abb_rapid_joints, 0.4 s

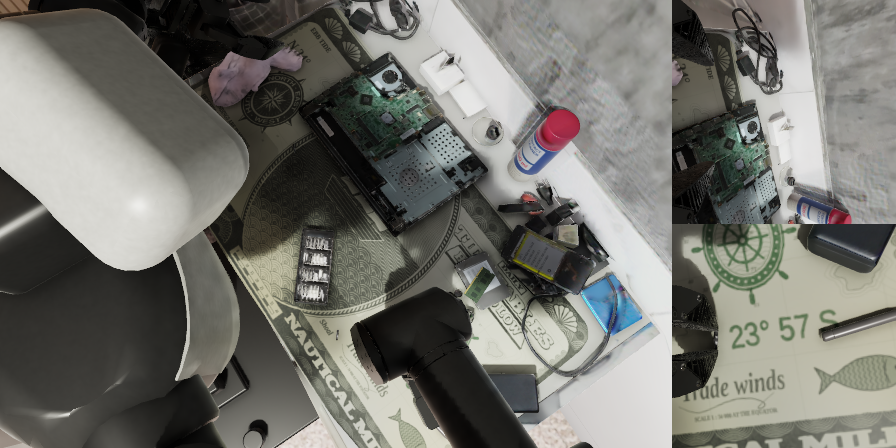R joints -77 -52 112 -128 118 -70 5, 249 -221 13, 0 -1 -100, -99 13 0, 19. L joints 19 10 28 -154 -13 74 -55, 379 335 227, 79 -22 -58, -27 -96 1, 92. Camera 148 -201 964, 15 23 -96, 84 -54 0
T_ROB_R: MoveAbsJ [-77.0,-51.8,112.0,-127.9,118.2,-70.3,5.4], vmax, fine, tool0;
T_ROB_R: g_MoveTo 18.6;
T_ROB_L: MoveAbsJ [19.2,9.6,28.4,-153.7,-13.2,74.1,-54.6], vmax, fine, tool0;
T_ROB_L: g_MoveTo 92.4;

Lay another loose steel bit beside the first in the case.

T_ROB_R: MoveAbsJ [-77.6,-52.6,111.3,-129.3,116.4,-71.3,6.1], vmax, fine, tool0;
T_ROB_R: g_MoveTo 14.3;
